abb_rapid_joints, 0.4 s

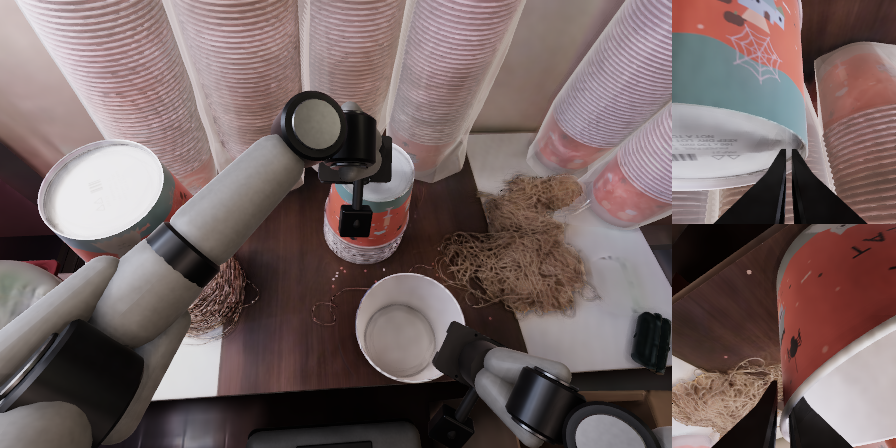R joints -60 74 -100 -133 -63 18 -52, 299 -183 130, 35 -8 -93, 50 86 12, 7. L joints -46 8 -41 -81 -79 -47 -79, 576 -26 218, 48 10 -87, 0 99 11, 3. Camera 223 28 693, 46 -6 -88, -7 -100 4
T_ROB_R: MoveAbsJ [-59.6,74.2,-100.1,-133.0,-62.8,17.7,-51.8], vmax, fine, tool0;
T_ROB_R: g_MoveTo 6.6;
T_ROB_L: MoveAbsJ [-46.3,8.0,-40.8,-81.2,-79.3,-47.2,-78.7], vmax, fine, tool0;
T_ROB_L: g_MoveTo 3.4;

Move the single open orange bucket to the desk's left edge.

T_ROB_R: MoveAbsJ [-61.7,64.3,-101.5,-137.8,-62.5,27.0,-60.3], vmax, fine, tool0;
T_ROB_R: g_MoveTo 3.0;
T_ROB_L: MoveAbsJ [-46.1,8.1,-40.8,-81.1,-79.0,-47.4,-78.5], vmax, fine, tool0;
T_ROB_L: g_MoveTo 1.0;
